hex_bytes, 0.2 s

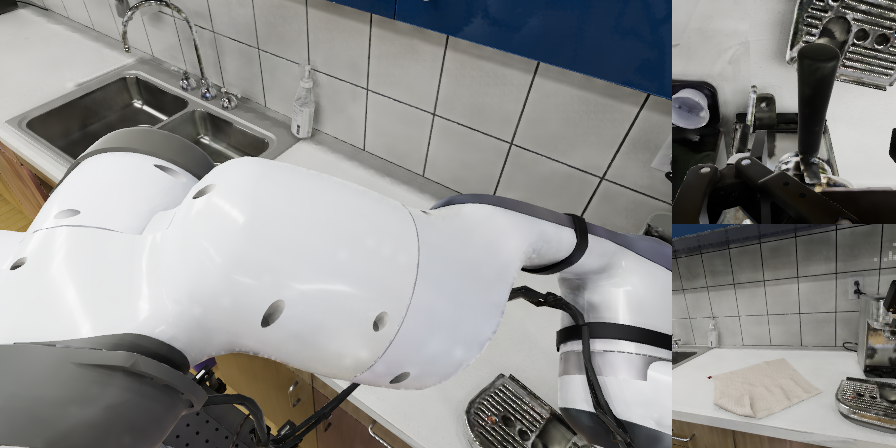R 373 595 225, 20 93 31, -84 0 55, 88. Camera 832, 0 72 70, 100 0 0

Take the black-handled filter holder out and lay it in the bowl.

80A801808800800800009
